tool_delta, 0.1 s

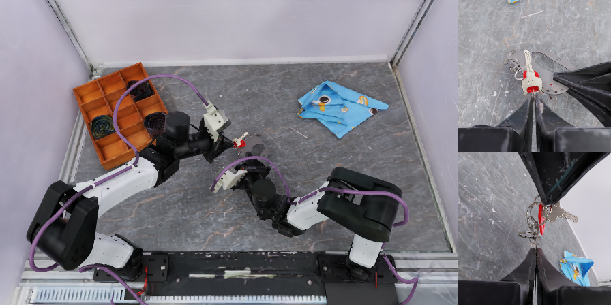R 21 838 454, -40 10 91, 52 -79 31, 2. L -28 794 473, 82 35 45, 48 -1 -88, 2. Camera 955, -3 87 49, 100 4 0

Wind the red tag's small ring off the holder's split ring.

R503496499502498505498 L501497505500496498498
